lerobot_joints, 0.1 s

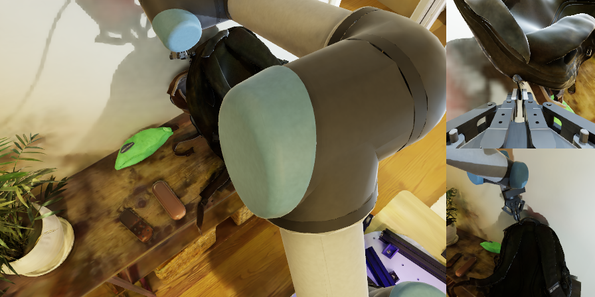R joints -192 -55 75 -119 -103 115, 748 -74 633, 10 -26 -96, -77 59 -24, 6. Camera 191 240 1226, 38 -31 -87, -63 -78 0
{"j1.pos": -191.6, "j2.pos": -55.1, "j3.pos": 75.4, "j4.pos": -119.5, "j5.pos": -103.2, "j6.pos": 115.5, "grip.pos": 7}

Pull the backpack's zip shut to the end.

{"j1.pos": -194.4, "j2.pos": -54.5, "j3.pos": 71.9, "j4.pos": -116.2, "j5.pos": -98.8, "j6.pos": 123.3, "grip.pos": 0}
